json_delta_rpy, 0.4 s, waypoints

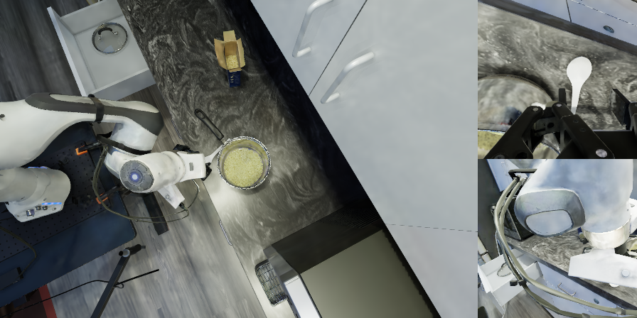R 550 -198 67, 37 13 -92, -30 95 1, 52. Camera 577 -409 897, 10 18 -98, 88 -48 0

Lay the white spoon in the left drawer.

{"arm": {"position": {"x": 5.1, "y": 0.8, "z": -54.7}, "rotation": {"roll": 0.1, "pitch": -3.4, "yaw": 0.5}, "grip": 0.60}}
